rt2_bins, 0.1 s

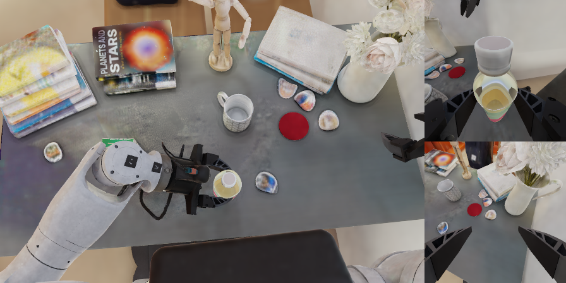R 265 -411 223, 55 23 -81, 38 -92 0, 89. L 191 -25 150, -15 -81 -57, -98 18 1, 62. Camera 100 19 877, 26 -3 -96, -10 -100 0

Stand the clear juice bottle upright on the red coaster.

0 128 128 128 128 128 128 1 128 128 133 128 128 128 194
